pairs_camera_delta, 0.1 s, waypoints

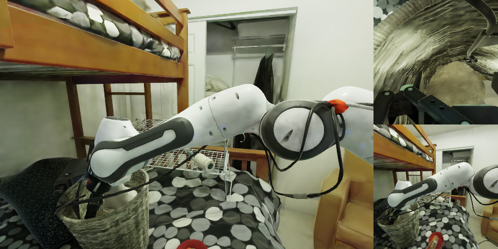R -312 303 586, -32 93 16, -27 -25 93, 89. Camera 590, 0 -98 -22

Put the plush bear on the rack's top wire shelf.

position x=+0 y=+1 z=+2 rotation rx=-0.2 ry=+0.8 rz=+0.3
